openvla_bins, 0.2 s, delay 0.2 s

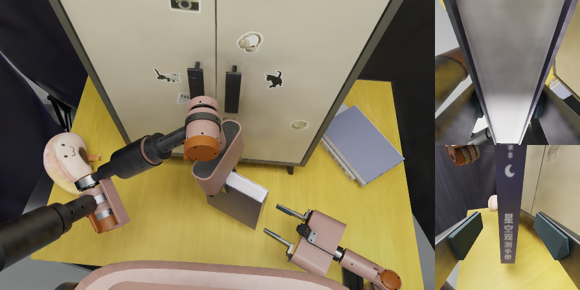R 146 191 872, -86 -42 29, 51 -78 36, 64. L 25 87 822, 17 51 84, 51 -78 37, 36. Camera 1103, 0 -44 -90

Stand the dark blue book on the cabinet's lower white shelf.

116 122 134 129 127 127 183 128 128 128 128 128 128 0
